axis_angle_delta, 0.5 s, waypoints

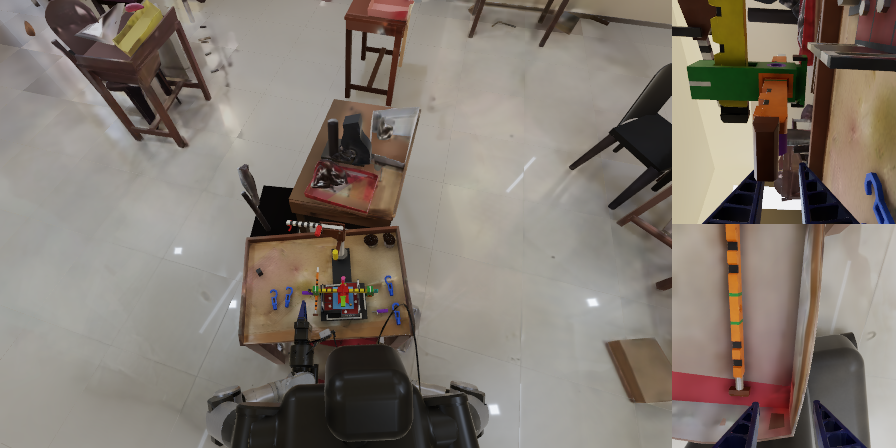R 123 -104 -133, 12 4 -99, -14 -99 -5, 36. L 401 152 109, 100 -9 0, 0 -7 -100, 24. Camera 51 19 1338, 50 -1 -87, -4 -100 -2

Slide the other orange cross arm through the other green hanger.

right position: 1.5 4.7 -3.3; rotation: -0.21 0.87 -0.44 7.1
left position: 0.0 0.0 0.0; rotation: 0.18 -0.98 0.08 0.1; gripper: 2.5
